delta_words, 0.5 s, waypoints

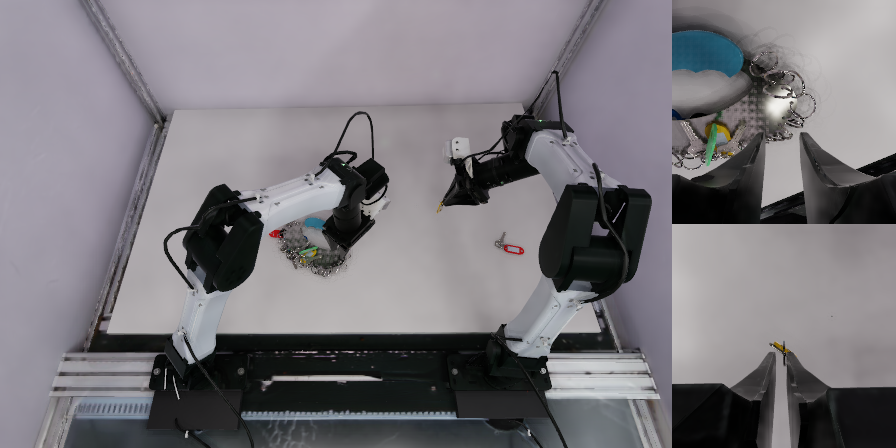R 232 711 465, -79 61 8, 9 0 100, 3. L -12 793 383, 7 100 3, 72 -3 -70, 22. Camera 853, -3 87 49, 100 3 0

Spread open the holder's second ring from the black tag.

R right 0 close 3 L right 5 up 4 away 11 tipaway 3 ccw 30 tipleft 1 close 1
